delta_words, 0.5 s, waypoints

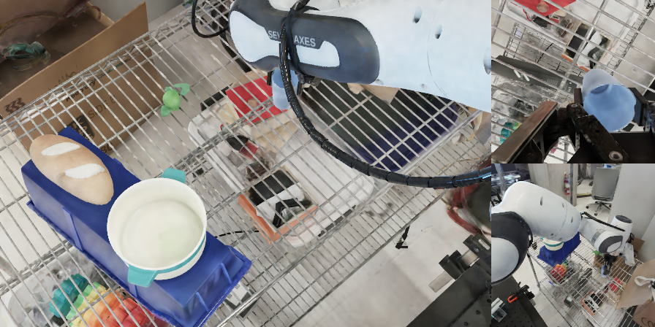R 68 775 573, -1 100 0, 92 1 -39, 50. Camera 855, 0 88 47, 100 0 0

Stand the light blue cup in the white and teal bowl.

R left 6 up 92 near 18 ccw 4 close 40
